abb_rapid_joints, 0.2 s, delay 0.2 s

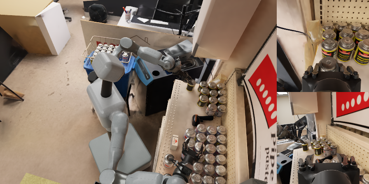R joints 25 -36 -29 83 72 -34 -80, 299 -573 278, 84 49 -26, 49 -87 -5, 69. L joints 124 76 -95 -75 -128 29 -17, 694 -115 92, 63 -48 -61, -60 -80 0, 44. Camera -179 -770 1267, 29 53 -80, 87 -49 0
T_ROB_R: MoveAbsJ [25.4,-35.9,-28.9,82.7,72.3,-34.3,-79.7], vmax, fine, tool0;
T_ROB_R: g_MoveTo 69.3;
T_ROB_L: MoveAbsJ [124.5,75.8,-94.6,-74.6,-127.6,29.5,-17.3], vmax, fine, tool0;
T_ROB_L: g_MoveTo 44.5;

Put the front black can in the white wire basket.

T_ROB_R: g_MoveTo 68.5;
T_ROB_L: MoveAbsJ [123.1,74.9,-94.9,-75.5,-128.2,30.5,-17.3], vmax, fine, tool0;
T_ROB_L: g_MoveTo 0.0;
